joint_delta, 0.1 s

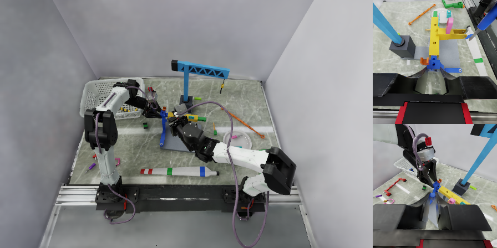R joints 61 83 52 25 28 4, 286 52 250, 83 54 -10, 54 -84 -2, 14. L joints -8 119 99 -68 67 87, 381 113 149, -11 -92 -38, -99 11 3, 32. Camera -150 -2 952, 50 -2 -86, 0 -100 2

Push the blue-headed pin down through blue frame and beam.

R500500500500500500486 L483491482543505478468
